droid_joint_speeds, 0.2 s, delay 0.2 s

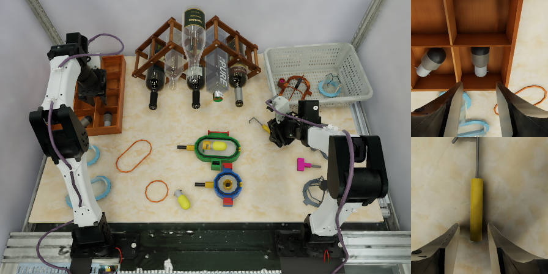R joints 1 97 45 -1 -28 -32, 372 -242 21, 53 48 -70, 67 -74 -1, 33. L joints 8 131 127 -73 1 2, 464 371 113, 24 2 -97, 9 -100 0, 40. Camera -153 -37 957, 48 4 -87, 0 -100 -4

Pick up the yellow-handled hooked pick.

[0.00, 0.00, 0.00, 0.00, 0.00, 0.00, 0.63, 0.00, 0.06, 0.24, -0.17, 0.00, 0.00, 0.55]
